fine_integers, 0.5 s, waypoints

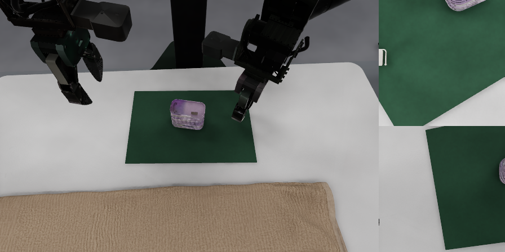R 402 -227 151, 1 0 -100, 98 -19 1, 59. L 404 129 32, 0 0 -100, -82 58 0, 29. Camera 715 -23 559, -47 1 -88, 4 100 -1
40158,-22748,15085,24233,19914,111,5875,40422,12914,3169,-14450,27870,-58,2932

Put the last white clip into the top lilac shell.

40150,-22736,15087,24216,19938,129,5954,40081,12958,1908,-14551,27864,17,2880
